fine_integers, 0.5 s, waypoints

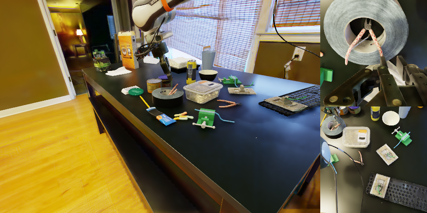R 726 20 109, -27 -20 -94, 72 -70 -6, 21. Camera 165 514 327, 71 -54 -45, -62 -78 -5
72576,1963,10934,27771,11888,-5071,2140

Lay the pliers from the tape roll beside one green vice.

69888,913,7296,27470,11878,-5232,2225
